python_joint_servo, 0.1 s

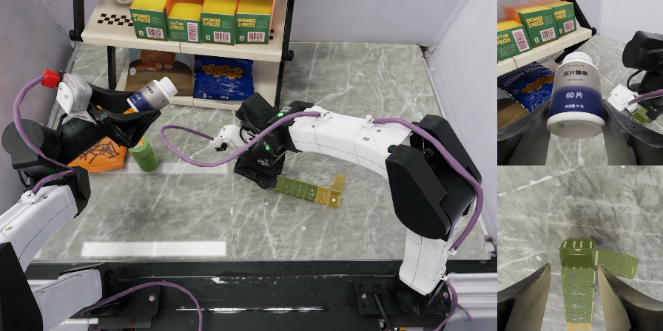R joints 44 114 80 -42 -9 -27, 276 -20 48, 7 29 -95, 96 -29 -2, 52. L joints 9 71 26 63 61 -17, 323 214 271, 61 -77 16, -79 -62 1, 50. Camera -52 32 755, 45 -2 -89, -1 -100 2
right.servo_j([0.763, 1.996, 1.395, -0.730, -0.158, -0.468])
right.gripper.move(0.052)
left.servo_j([0.165, 1.235, 0.452, 1.103, 1.063, -0.299])
left.gripper.move(0.050)

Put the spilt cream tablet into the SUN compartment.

right.servo_j([0.681, 1.924, 1.426, -0.824, -0.138, -0.446])
right.gripper.move(0.056)
left.gripper.move(0.008)
